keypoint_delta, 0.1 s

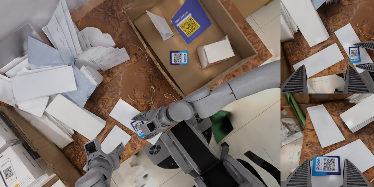R -2 1013 -99, -49 82 -29, -52 0 86, 93. L -128 888 -181, -3 100 8, 90 0 43, 112. Camera 1050, 0 100 6, 100 0 0

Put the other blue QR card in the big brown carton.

R501505500503500499500500497 L500500500504500502496500498
